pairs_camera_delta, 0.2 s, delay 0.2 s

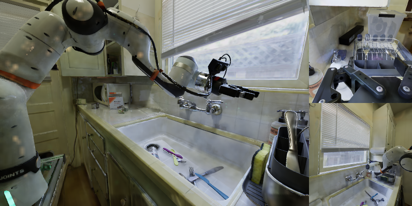R 357 -24 441, 67 35 -65, -73 13 -68, 84. Camera 494, 0 -98 -18

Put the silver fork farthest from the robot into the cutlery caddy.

done
